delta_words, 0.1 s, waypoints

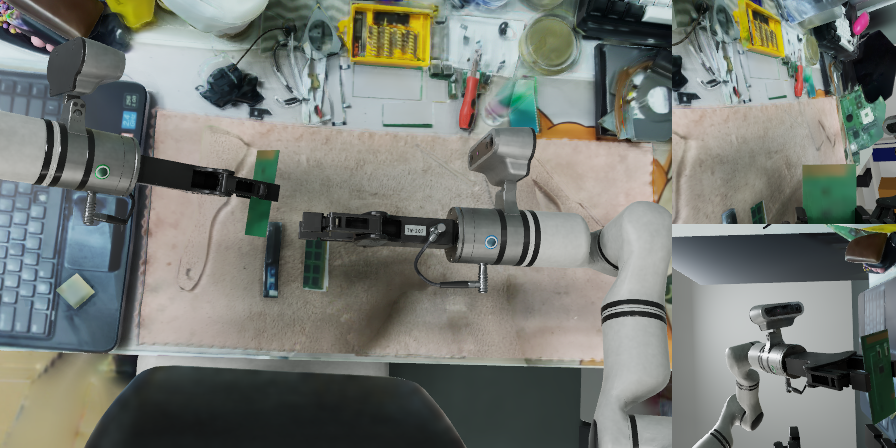R 48 657 81, -100 0 4, -1 100 0, 58. L -13 713 127, 84 54 -4, 53 -83 -18, 43. Camera 862, 10 99 13, 99 -10 0

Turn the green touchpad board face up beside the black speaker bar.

R right 0 tipright 1 open 1 L right 6 up 26 near 11 tipnear 5 ccw 2 tipright 15 close 11
